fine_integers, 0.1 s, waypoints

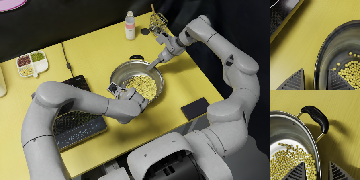R 583 -327 75, 27 46 -85, 38 -86 -34, 39. L 480 -86 71, 54 0 -84, 40 -88 26, 39. Camera -92 111 1128, 47 -24 -85, -45 -89 0
58274,-32744,7483,-26356,-4479,-4954,3930,47958,-8565,7102,28003,7011,8188,3950

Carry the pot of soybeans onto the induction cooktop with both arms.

58281,-32624,6956,-26414,-4421,-4926,724,47960,-8933,6806,27982,6839,8204,750
